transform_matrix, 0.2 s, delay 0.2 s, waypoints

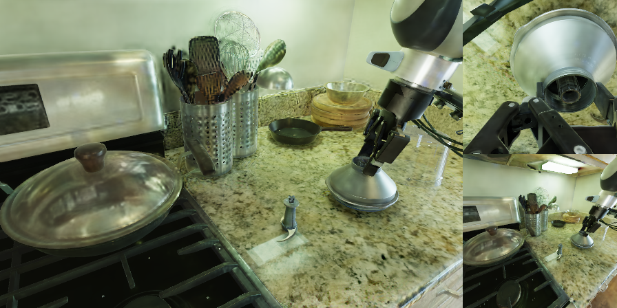R 513 27 85, 17 21 -96, -78 62 0, 56. Camera 187 498 366, 79 -41 -45, -47 -89 -1
matrix: -0.599 -0.783 0.171 0.513 -0.753 0.623 0.212 0.027 -0.272 -0.001 -0.962 0.085; gripper: 0.056

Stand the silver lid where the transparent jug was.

matrix: -0.599 -0.783 0.169 0.513 -0.753 0.622 0.215 0.028 -0.274 0.002 -0.962 0.085; gripper: 0.076
